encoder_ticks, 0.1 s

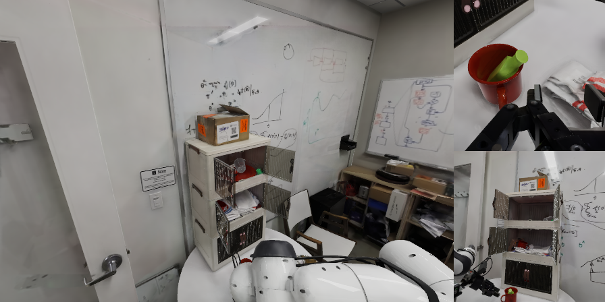R joints 61 87 -39 -102 -69 161 -9, 550 23 129, 57 -62 -54, -74 -67 0, 49. Camera -21 505 1105, 84 -44 -31, -47 -88 -2
2738,3036,1605,884,1265,3883,1948,49

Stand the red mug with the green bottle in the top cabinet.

2742,3065,1594,934,1164,3913,2008,50
